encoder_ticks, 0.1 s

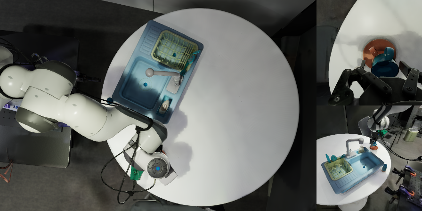R joints -7 41 -18 -102 19 141 -32, 599 -258 44, 0 0 -100, 5 100 0, 84. Camera 591 -130 1516, 0 7 -100, 100 7 0
1971,2511,1847,883,2266,3647,1686,84

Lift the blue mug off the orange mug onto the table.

1971,2511,1848,883,2266,3647,1686,80
